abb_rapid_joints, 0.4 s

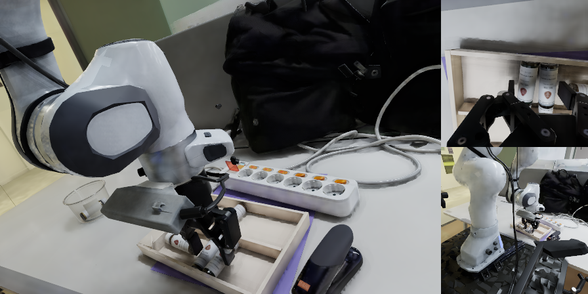R joints -14 30 3 -154 3 184 -6, 365 -77 28, 0 0 -100, 14 99 0, 64. Camera 94 -331 351, 79 50 -37, 41 -86 -30
MoveAbsJ [-14.4,30.2,3.3,-154.0,2.6,184.4,-5.6], vmax, fine, tool0;
g_MoveTo 64.1;

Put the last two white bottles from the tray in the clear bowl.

MoveAbsJ [-14.1,31.5,3.1,-153.3,2.6,185.0,-5.6], vmax, fine, tool0;
g_MoveTo 59.7;
